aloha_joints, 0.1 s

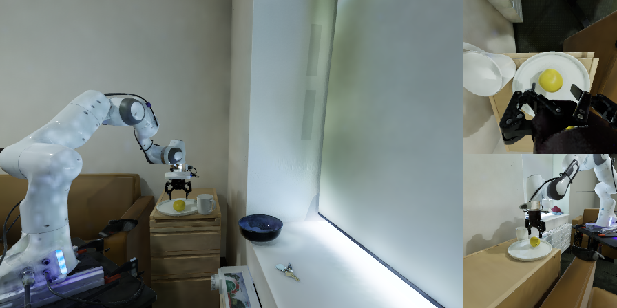R joints 16 46 0 -89 -1 135 -26, 672 203 72, 0 0 -100, -67 75 0, 88. Camera -207 -847 516, 79 60 -13, 61 -79 0
[0.288, 0.811, 0.004, -1.549, -0.023, 2.362, -0.446, 1.00]

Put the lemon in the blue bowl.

[0.294, 0.897, -0.003, -1.501, -0.023, 2.401, -0.426, 1.00]
